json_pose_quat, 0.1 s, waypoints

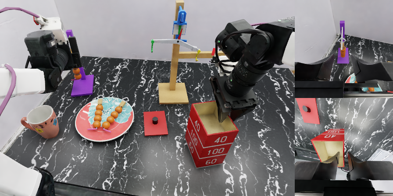R 266 -136 166, 30 10 -95, 32 -95 0, 31. L 433 396 207, 94 31 -15, 31 -95 1, 61. Camera -106 12 552, 72 13 -68, 16 -99 -2
{"right": {"position": [0.266, -0.136, 0.166], "rotation": [0.026, -0.974, -0.161, -0.158], "gripper": 0.031}, "left": {"position": [0.433, 0.396, 0.207], "rotation": [0.101, -0.750, -0.122, -0.642], "gripper": 0.061}}

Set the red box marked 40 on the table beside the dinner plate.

{"right": {"position": [0.264, -0.137, 0.165], "rotation": [0.024, -0.973, -0.167, -0.160], "gripper": 0.030}, "left": {"rotation": [0.104, -0.751, -0.119, -0.641], "gripper": 0.062}}
